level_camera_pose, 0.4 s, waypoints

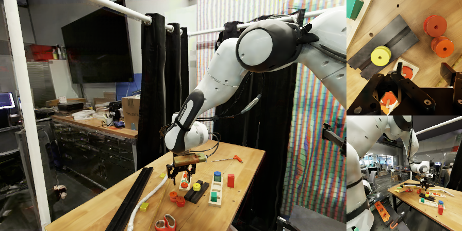R 17 494 714, -2 100 1, -96 -2 -28, 63. Camera 561, -1 22 97, 100 5 0
R504623428498600501404498472063

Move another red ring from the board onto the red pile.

R513624463500600500400500499069
